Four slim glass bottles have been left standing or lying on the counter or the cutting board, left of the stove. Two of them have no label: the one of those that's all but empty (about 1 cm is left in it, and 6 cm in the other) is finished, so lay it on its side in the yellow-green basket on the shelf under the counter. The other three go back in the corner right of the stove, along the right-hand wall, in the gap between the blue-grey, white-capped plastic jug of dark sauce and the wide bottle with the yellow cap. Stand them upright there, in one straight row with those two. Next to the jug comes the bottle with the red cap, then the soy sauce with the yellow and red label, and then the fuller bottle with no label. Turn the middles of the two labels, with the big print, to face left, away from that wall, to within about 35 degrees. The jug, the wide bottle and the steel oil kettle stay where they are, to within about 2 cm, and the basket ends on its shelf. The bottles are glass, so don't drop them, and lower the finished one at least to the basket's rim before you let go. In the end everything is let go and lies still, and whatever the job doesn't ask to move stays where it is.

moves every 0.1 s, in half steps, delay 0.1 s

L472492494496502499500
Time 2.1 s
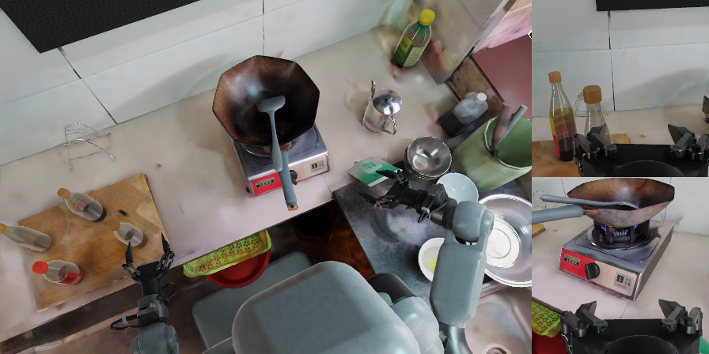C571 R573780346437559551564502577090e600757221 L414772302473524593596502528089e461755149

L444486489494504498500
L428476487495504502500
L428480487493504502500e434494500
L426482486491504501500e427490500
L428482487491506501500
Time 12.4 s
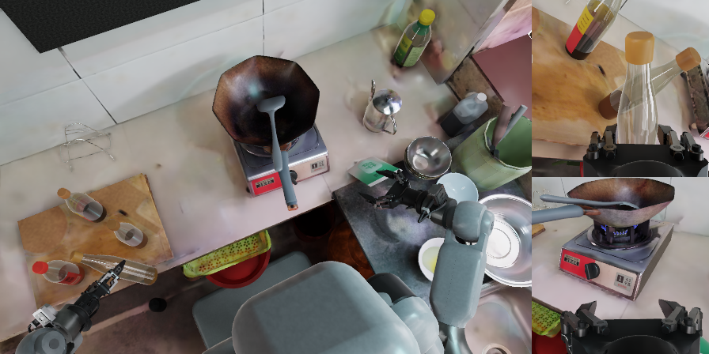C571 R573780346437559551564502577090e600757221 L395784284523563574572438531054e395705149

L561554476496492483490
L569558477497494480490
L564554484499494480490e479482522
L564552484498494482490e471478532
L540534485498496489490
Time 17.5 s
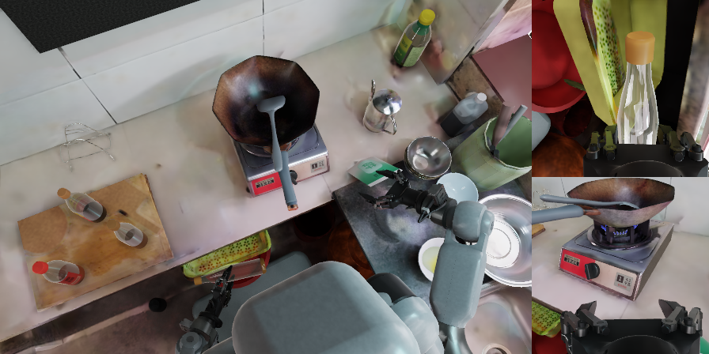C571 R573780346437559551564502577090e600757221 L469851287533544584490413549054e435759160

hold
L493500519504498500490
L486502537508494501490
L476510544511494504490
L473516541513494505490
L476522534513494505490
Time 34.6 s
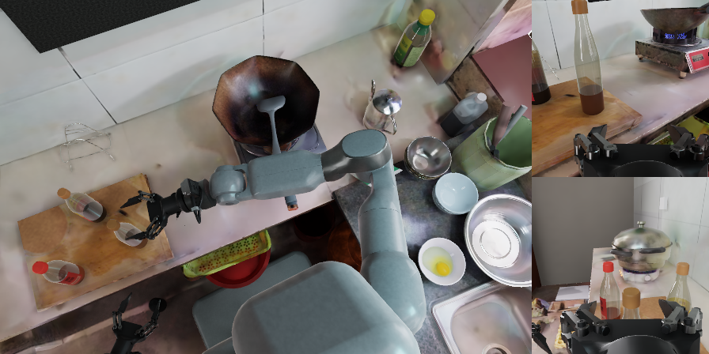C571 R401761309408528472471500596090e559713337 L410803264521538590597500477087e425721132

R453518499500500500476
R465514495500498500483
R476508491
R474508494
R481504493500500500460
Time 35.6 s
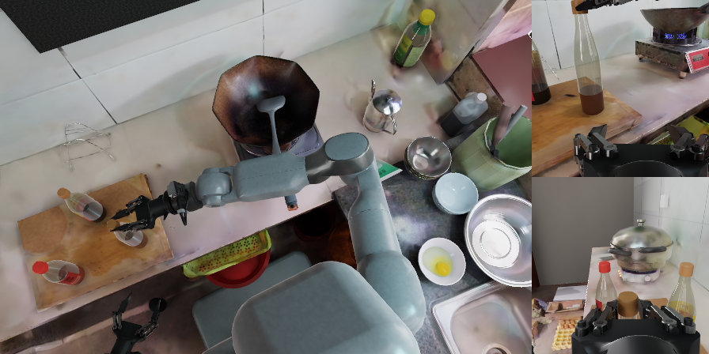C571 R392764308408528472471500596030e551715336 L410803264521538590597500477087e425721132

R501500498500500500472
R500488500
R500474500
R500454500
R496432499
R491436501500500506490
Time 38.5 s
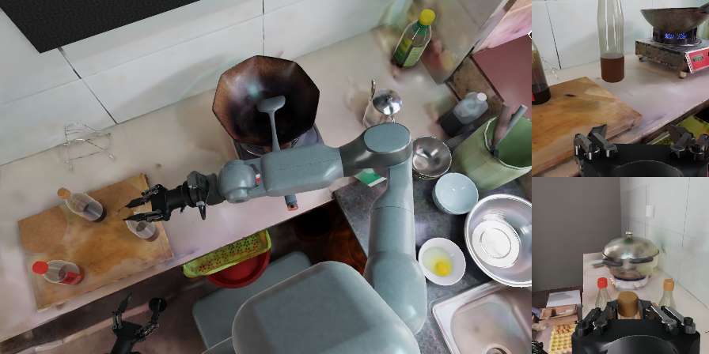C571 R408744312406529480480501598029e570706337 L410803264521538590597500477087e425721132

R554468517500508500490
R553470518501510498490
R553470518501510498490
R552468516500508500490
R554470517503508499490
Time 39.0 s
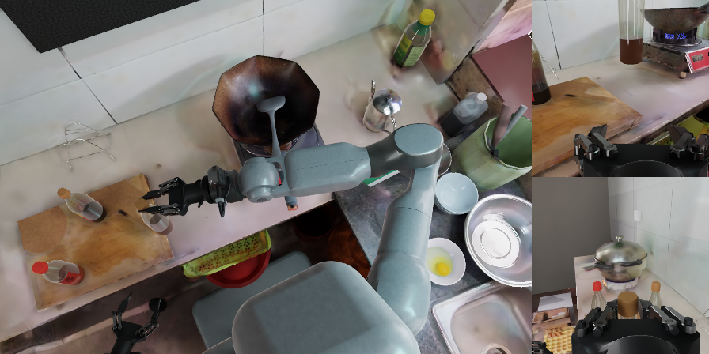C571 R421735315405528487487501599029e584701334 L410803264521538590597500477087e425721132

R553470518503510499490
R553468518500510500490
R554470517501508498490
R555472519501508498490
R554470521501510498490
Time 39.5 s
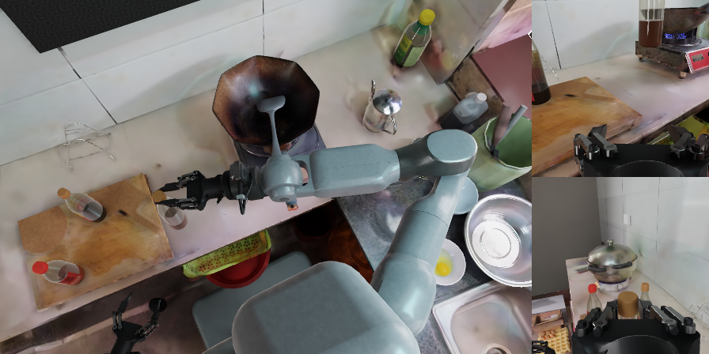C571 R433727318404529493493502600029e598697329 L410803264521538590597500477087e425721132

R555472519503510499490
R555472519503510499490
R554472521500510500490
R553472523500510500490
R554474521501510498490
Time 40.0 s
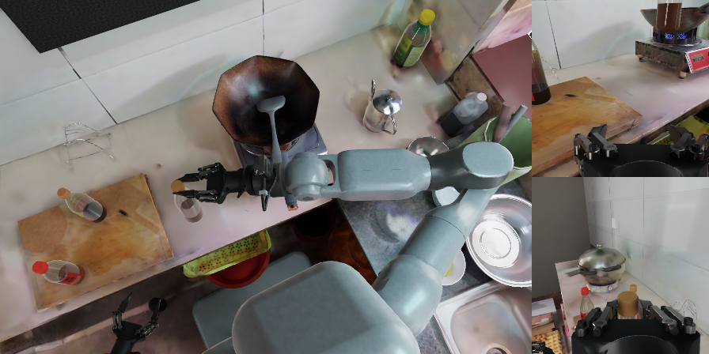C571 R445719322404529500501502600029e611693320 L410803264521538590597500477087e425721132

R556474522501512498490
R556472522501512498490
R555474524501510498490
R555474524503510499490
R556474526501512498490
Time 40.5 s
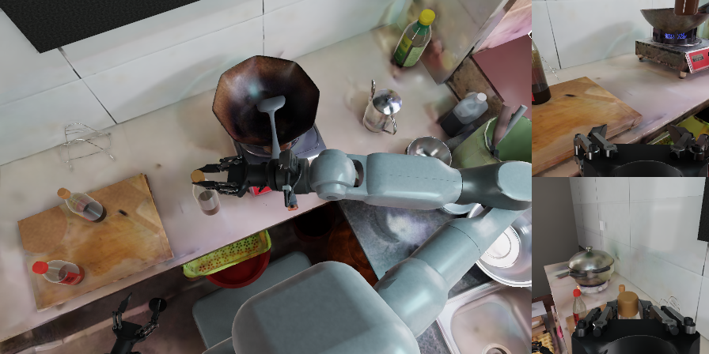C571 R458711325405529508509502600029e622691309 L410803264521538590597500477087e425721132

R557476524500512500490
R555476524500512500490
R556478526501512498490
R556476526501512498490
R558476529500514500490
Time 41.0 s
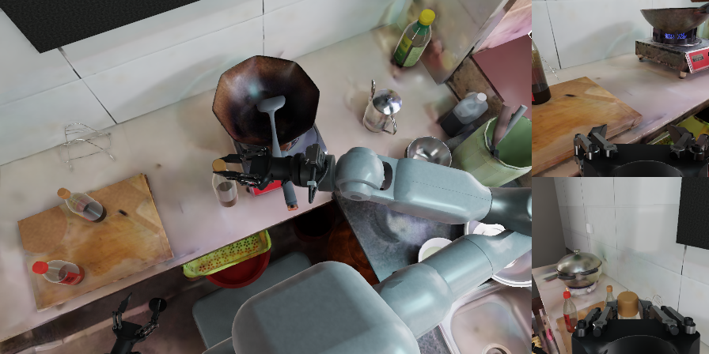C571 R471704329406530516517502599029e632691295 L410803264521538590597500477087e425721132

R558478529500514500490
R558480527501512498490
R558480529499512497490
R553480529498514499490
R538488523500510500490
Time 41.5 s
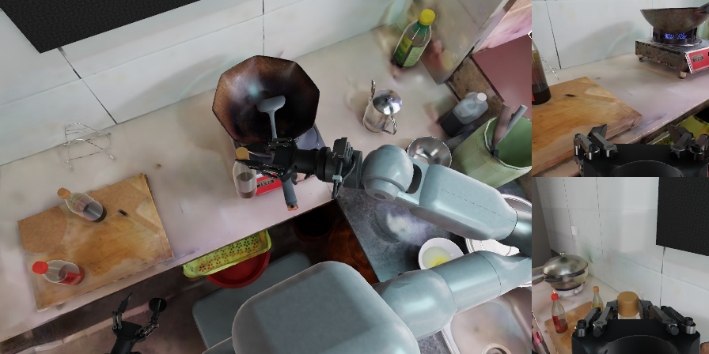C571 R484698334408530524526502597029e638692281 L410803264521538590597500477087e425721132

R533492519500508500490
R530496516498508499490
R530496518498508499490
R525498514499506497490
R521500512e506488479
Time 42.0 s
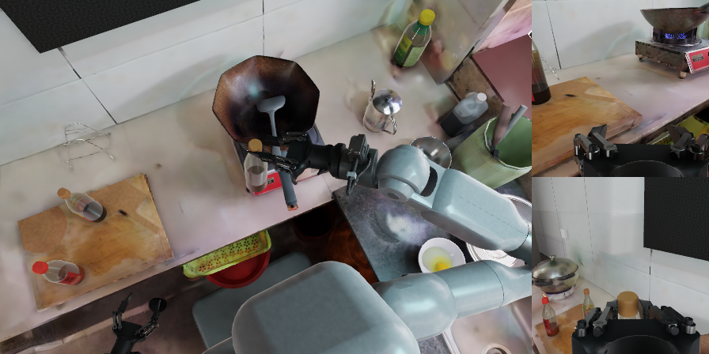C571 R490695337409530529531502595029e640693274 L410803264521538590597500477087e425721132

R518498515500504500490e505484481
R518504515498506499490
R518508515496506499490
R515504512
R515504512
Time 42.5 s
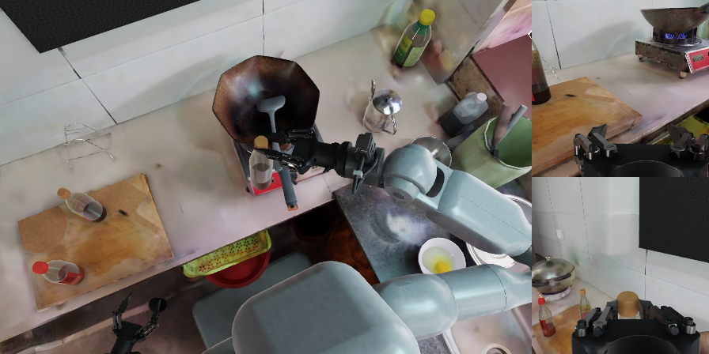C571 R493693338410530531533501595029e641691271 L410803264521538590597500477087e425721132

R515504512498504499490
R513504511e502488488
R507504509e501488492
R504508506
R504510506
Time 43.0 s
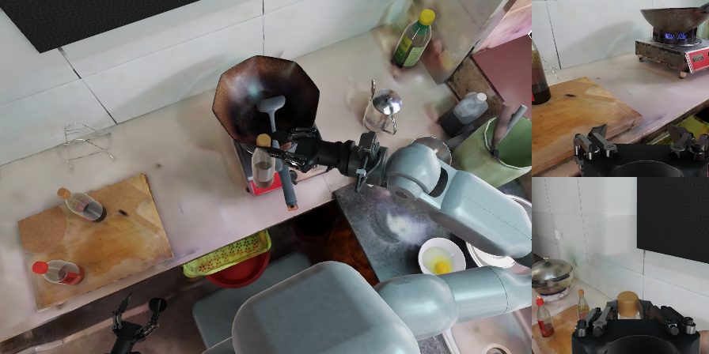C571 R494693339410530532534501594029e641690269 L410803264521538590597500477087e425721132

R506506507
R506504507
R504504506
R501504503
hold
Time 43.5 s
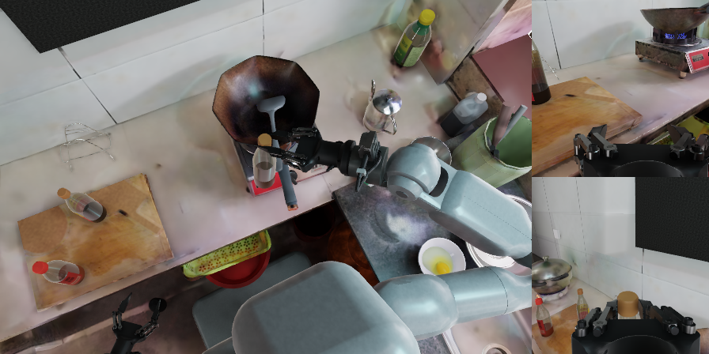C571 R495693339410530532534502594029e641690268 L410803264521538590597500477087e425721132

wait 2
R518494509500504500490
R535488516500508500490
R547480523500512500490
R551476524502512501490
R553478525502512501490e504478446
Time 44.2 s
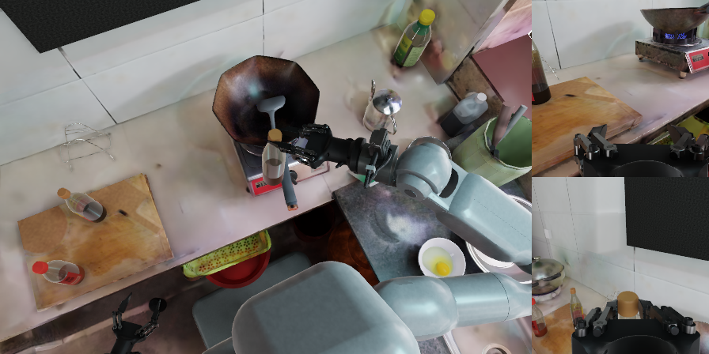C571 R502692342412531537539503592029e642690263 L410803264521538590597500477087e425721132

R554478527502514501490e505470444
R555482530500514500490
R554486527500512500490
R552484527500512500490
R553482529500514500490e497464454
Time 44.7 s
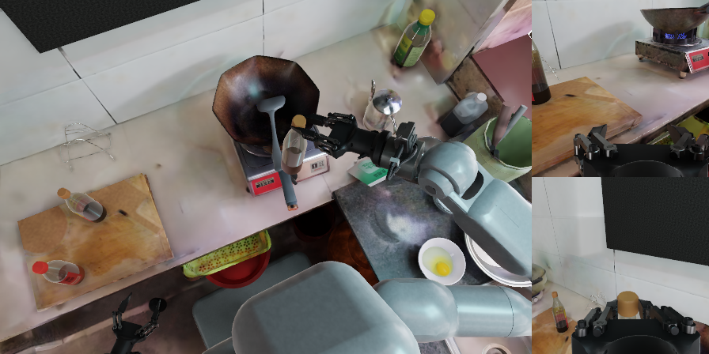C571 R514688349417531546549502587029e643686252 L410803264521538590597500477087e425721132

R553480529502514501490e495454453
R555488530501512498490
R554492532499512497490
R552486533500514500490e491466467
R550486530502514501490e490458464
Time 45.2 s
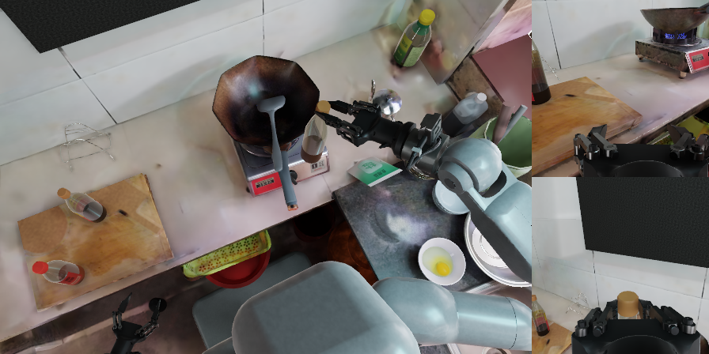C571 R527685356422531554558502582029e642680243 L410803264521538590597500477087e425721132

R550490530501512498490
R552492533501512498490
R552486533502512501490e491468479
R550488532502512501490e489462479
R552492533500514500490
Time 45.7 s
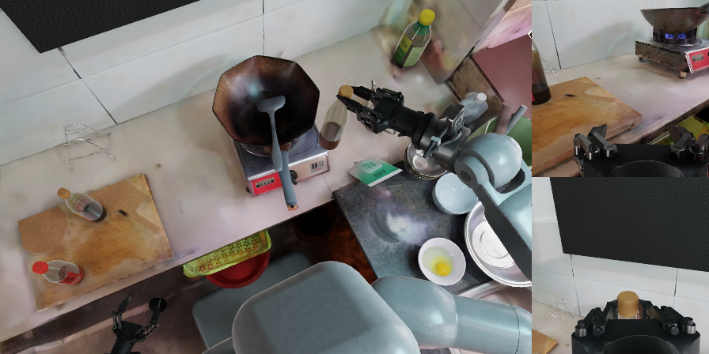C571 R539683364428530563566501575029e640673237 L410803264521538590597500477087e425721132

R551492535500514500490
R548488536500512500490
R548492536500512500490e493472495
R548492536502512501490e491470495
R548492536503512499490
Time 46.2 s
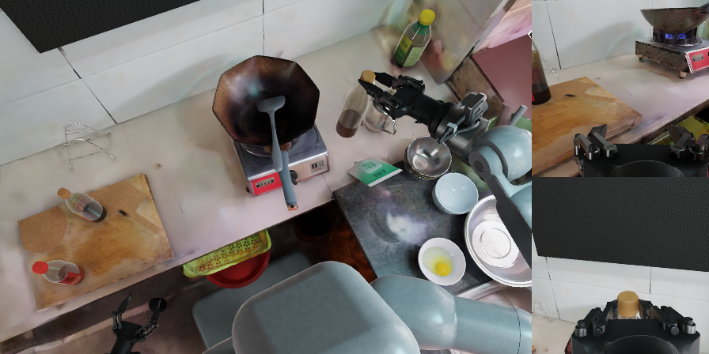C571 R551682373436531570574501567029e639668236 L410803264521538590597500477087e425721132

R548494536501514498490
R548494538500514500490
R544494536502512501490
R543494538502510501490
R545496539502512501490e498484512
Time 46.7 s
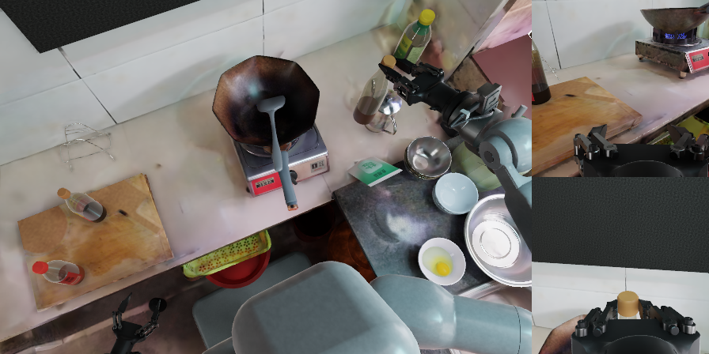C571 R563681382444531577581500559029e638665237 L410803264521538590597500477087e425721132

R545498539502512501490e498484512
R544500536501512498490
R545500539501512498490
R544498541502512501490
R542500542502512501490
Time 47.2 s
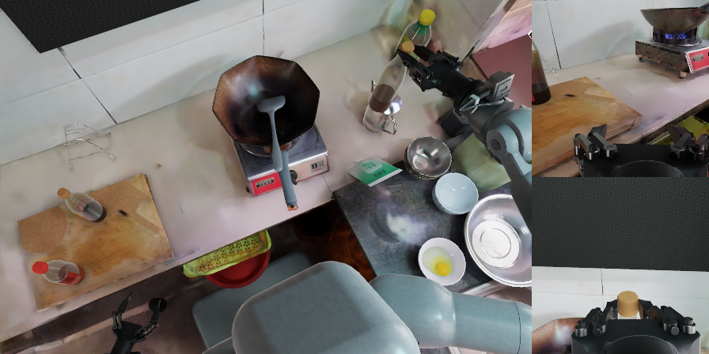C571 R575682392453531583587499550029e638663240 L410803264521538590597500477087e425721132

R541504539502512501490
R539506539502512501490
R536506535503510499490
R523504524503508499490
R518504520500506500490
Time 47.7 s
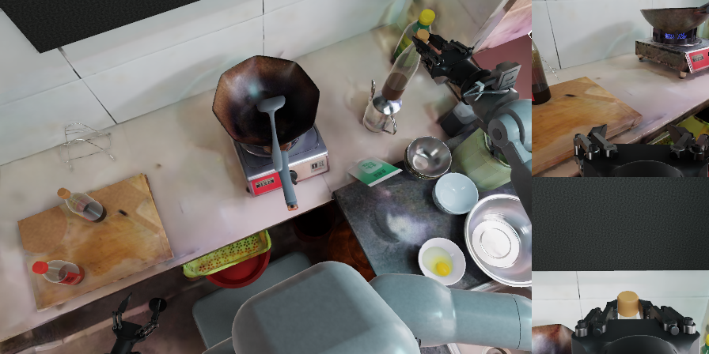C571 R585684401462530588591498540029e639663245 L410803264521538590597500477087e425721132

R514502518500504500490
R516502519502506501490
R513500516
R509498510502502501490
R507498509500502500490
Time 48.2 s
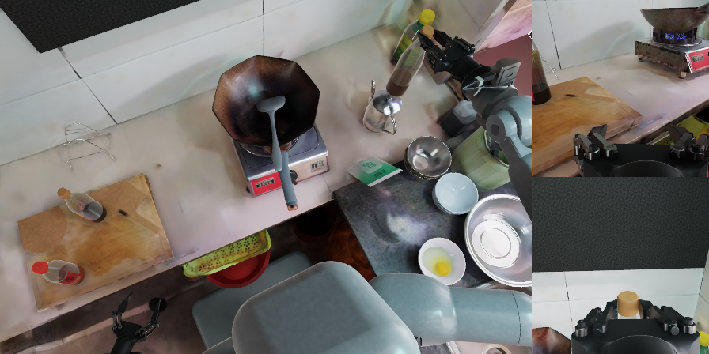C571 R589685405466530589593498536029e639664248 L410803264521538590597500477087e425721132

R507496509502504501490
R507496509
R504494506
R506498507500502500490
R506496507
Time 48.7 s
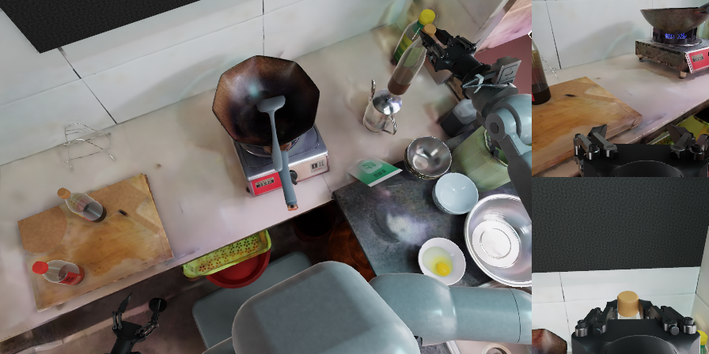C571 R591686407467530590594499534029e639664249 L410803264521538590597500477087e425721132

R501494503
R497490501
R498490499
R498490499
R498490499
R498492499
R500494500
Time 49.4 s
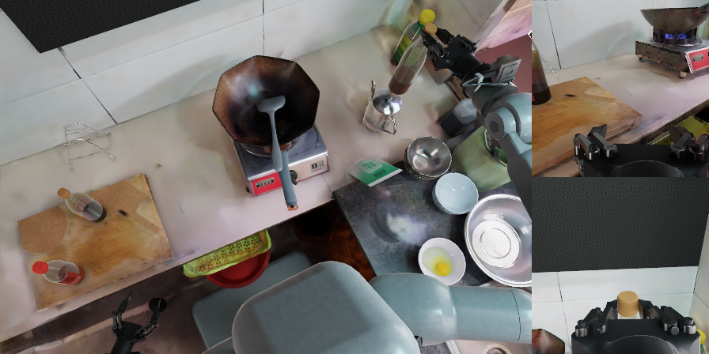C571 R591686407468530590594499534029e639664250 L410803264521538590597500477087e425721132

hold
hold
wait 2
R512508513500504500490
R526516527503510499490
R534524539503514499490
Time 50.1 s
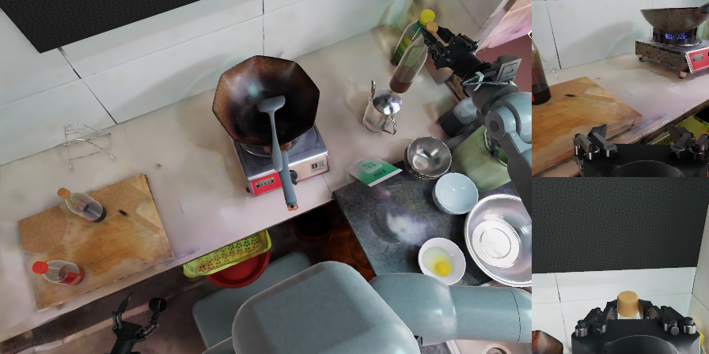C571 R593686409470529591595498532029e639664251 L410803264521538590597500477087e425721132

R534534539498512499490
R532540540497512501490
R533538541500514500490
R530542539500512500490
R525544540498512499490
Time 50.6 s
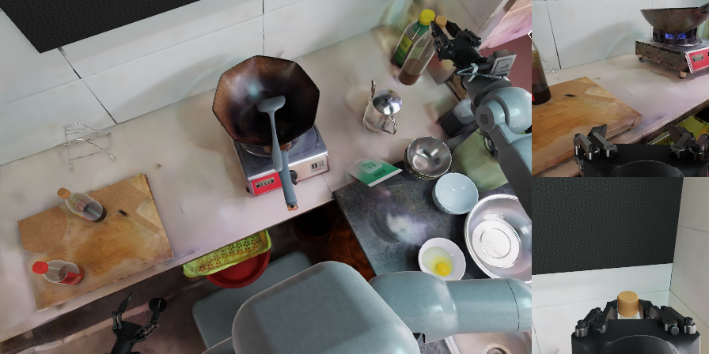C571 R602693419482528594598498520029e640667258 L410803264521538590597500477087e425721132

R526546538498512499490
R524546537500512500490
R522548537498512499490
R520552536498512499490
R519552535500512500490
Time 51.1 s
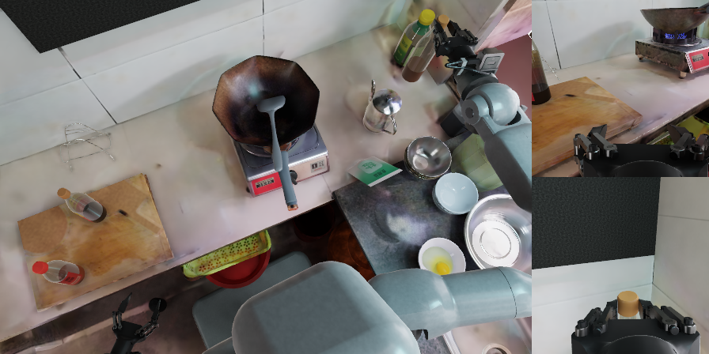C571 R609702428493528596600498508029e640671267 L410803264521538590597500477087e425721132

R517554534498512499490
R515556534498510499490
R513554533498510499490
R514556531498510499490
R514556531498510499490
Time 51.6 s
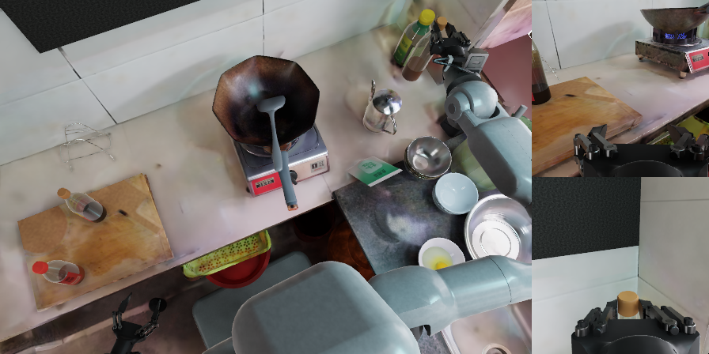C571 R614714436503529596600499497029e638676277 L410803264521538590597500477087e425721132

R512556530498510499490
R512558530498510499490
R510558530500510500490
R512558530499510497490
R512558530499510497490
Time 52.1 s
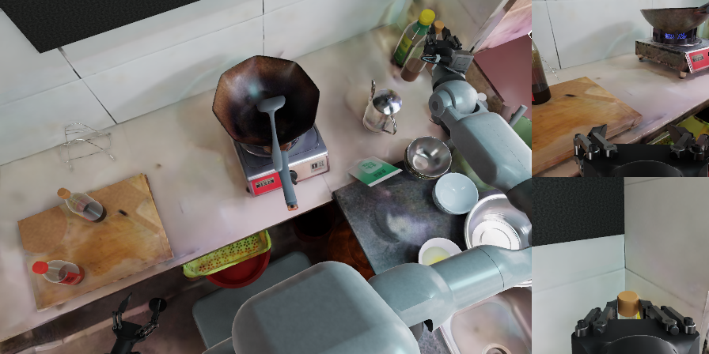C571 R619726444513529595599500487029e636683287 L410803264521538590597500477087e425721132

R514556531498510499490
R512556530498508499490
R514556529498508499490
R517556528499508497490
R517554528499508497490
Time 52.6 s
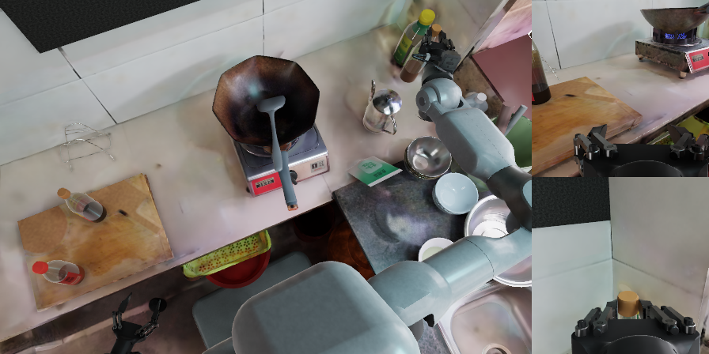C571 R624738451521530593597500477029e631691296 L410803264521538590597500477087e425721132

R517554528498508499490
R517554528498508499490
R519554529499508497490
R521554528499506497490
R521552528499506497490
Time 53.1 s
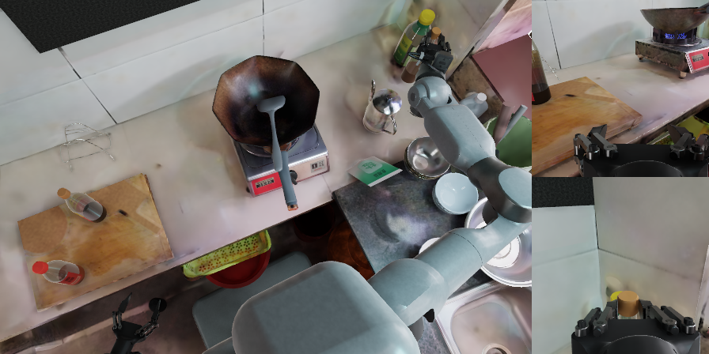C571 R630750459529530591595501470029e625700304 L410803264521538590597500477087e425721132

R524550526499506497490
R524548526
R523542524501502498490
R516528515
R512524513499502497490
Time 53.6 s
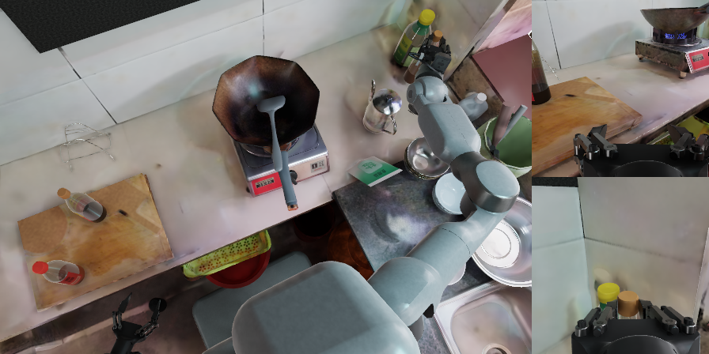C571 R637761465533531589594501465029e619707310 L410803264521538590597500477087e425721132

R509520514
R511520511
R510518508
R506514507
R504510506
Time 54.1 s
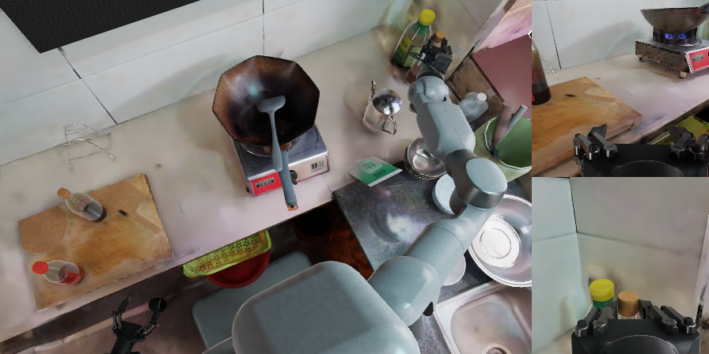C571 R640765467534531589593501464029e615711313 L410803264521538590597500477087e425721132

R502508505
R502508505
R505508504
R505510504
R503508503
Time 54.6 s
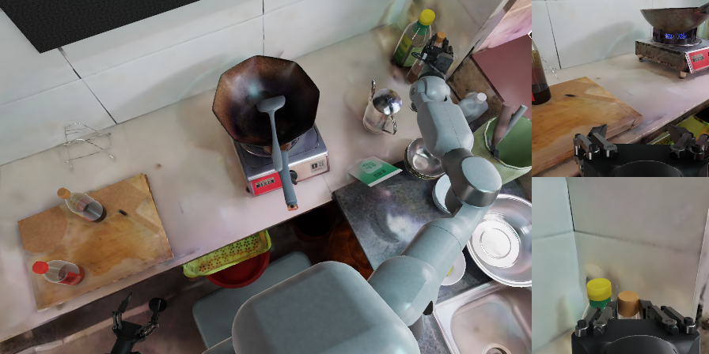C571 R642766469534531589593501464029e613712314 L410803264521538590597500477087e425721132

R497504501
R495502502
R495502502
R496502500
R496502500
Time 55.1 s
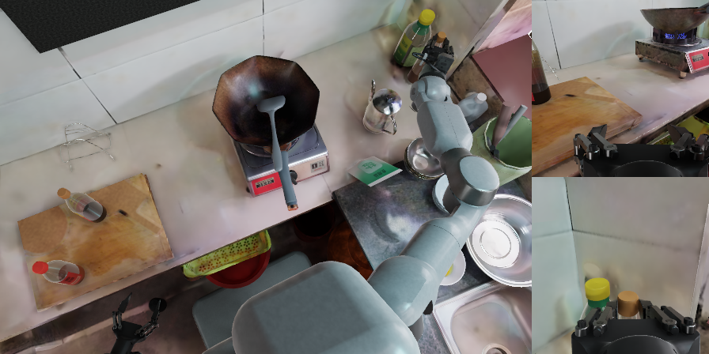C571 R643767469534531589593501464029e612712315 L410803264521538590597500477087e425721132

hold
hold
hold
R502502501
R506504500
R510506502
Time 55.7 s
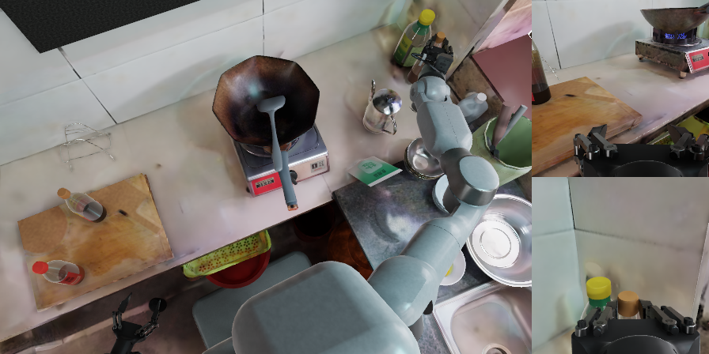C571 R642767469533531589594500465029e612712315 L410803264521538590597500477087e425721132

R512506502
R512504502
R510504502
R510504502
R509504504
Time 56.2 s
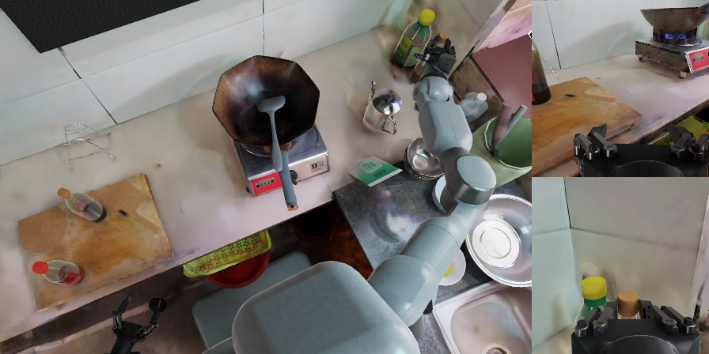C571 R645768470534531589594500465029e611713316 L410803264521538590597500477087e425721132

R509504504
R510506502
R510506502
R510506502
R510504502
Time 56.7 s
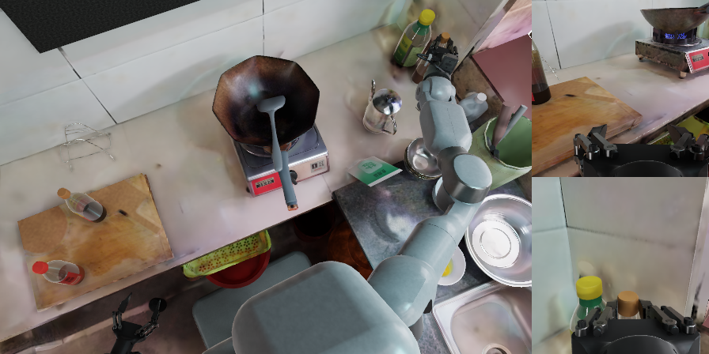C571 R647769470534531589594500465029e609714317 L410803264521538590597500477087e425721132

R508504501
R504506501
R502510501
R500510500
R500510500
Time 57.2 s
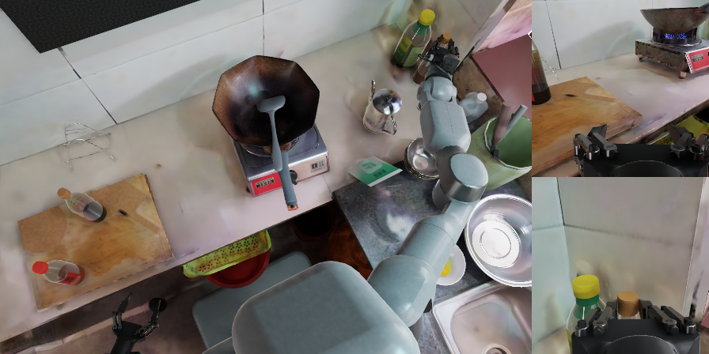C571 R648770471534531589594500465029e608715318 L410803264521538590597500477087e425721132

R500510500
R501510498
R501510498
R501514498
R500500500
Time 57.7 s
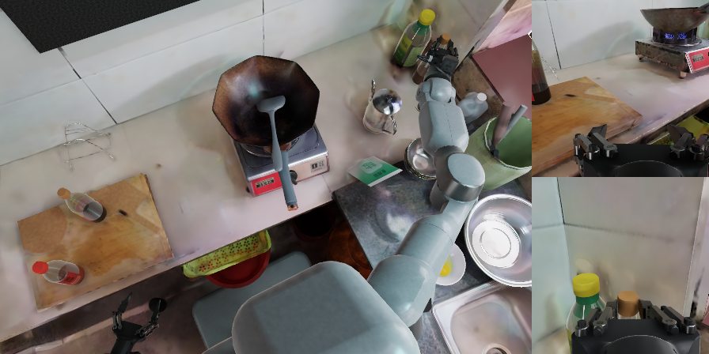C571 R649771471534530589594500465029e607716318 L410803264521538590597500477087e425721132

R500500500
hold
hold
hold
R500502500502500501518
R500502500502500501518
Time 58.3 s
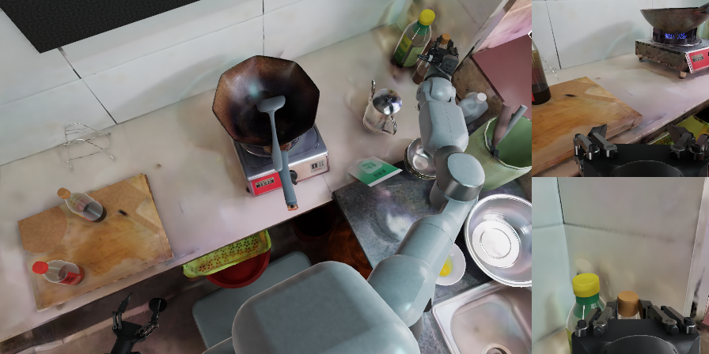C571 R649771471534530589594500465030e607716318 L410803264521538590597500477087e425721132

R501506498500500500516
R497514497497500501505
R497512497
R497510497
R496506499
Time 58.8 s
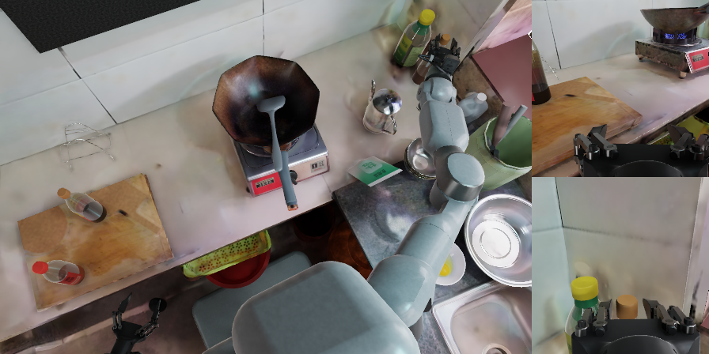C571 R649770471534529589593500464046e607715318 L410803264521538590597500477087e425721132

R493486491
R492468482
R491440469501498498513
R492422458501500498513
R496446473500500500510
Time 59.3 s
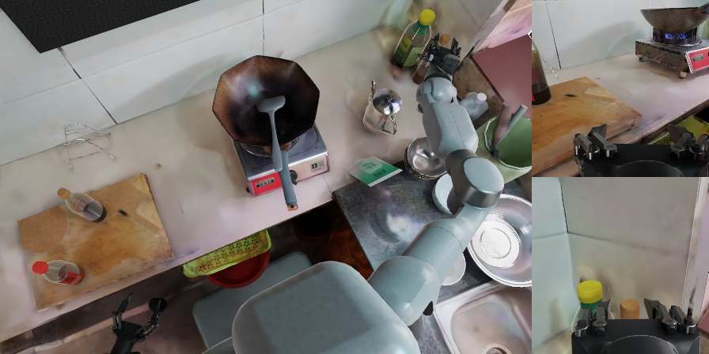C571 R646764467534530589593500464054e615711313 L410803264521538590597500477087e425721132

R502478490
R503498497
hold
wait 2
L485494522500486500500
L472488545500470500500
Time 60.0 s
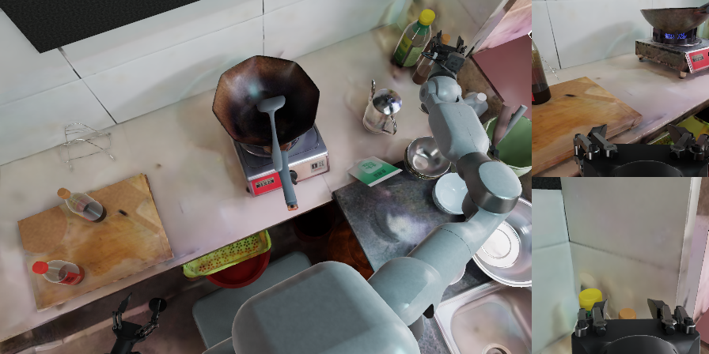C571 R646759464534530589593500464060e620707309 L409803265519538591598500479087e425722132

L474480556503466499500
L476478557503468499500
L473478558503466499500
L473478558503466499500
L475478559503466499500
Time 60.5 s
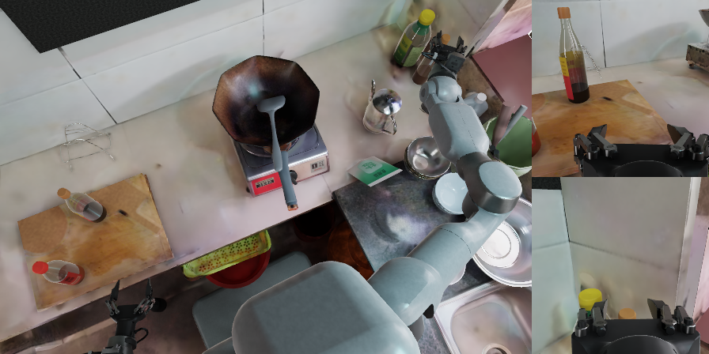C571 R646759464534530589593500464060e620707309 L400800277490538592599500511088e433731134

L472478560502466501500
L475478559503468499500
L472478560503468499500
L471478559502466501500
L472476560504466500500
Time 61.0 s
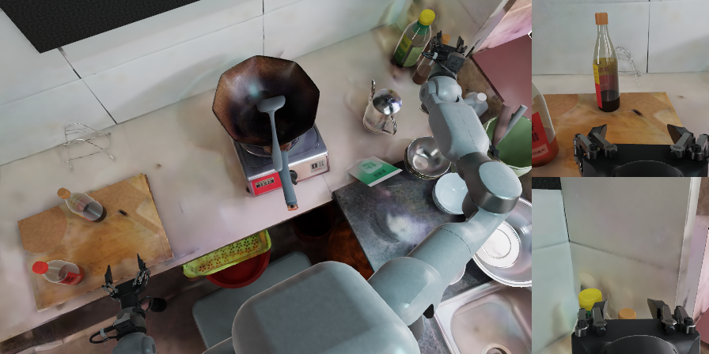C571 R646759464534530589593500464060e620707309 L391796291461538584591501542088e441749145

L474478561503466499500
L472482560503466499500
L472482560503466499500
L471486558500466500500
L471484559500466500500e501544614
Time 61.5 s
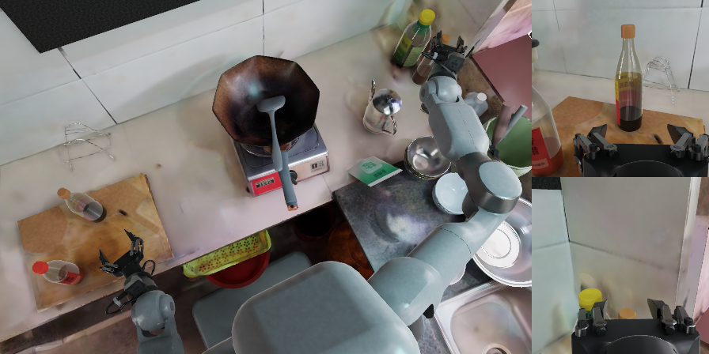C571 R646759464534530589593500464060e620707309 L383791305436537567572500569088e451767169

L471486559501466498500e488534615
L470488561503468499500
L472494556501472498500
L479498539500482500500e480506574
L478504528500488500500e456498543
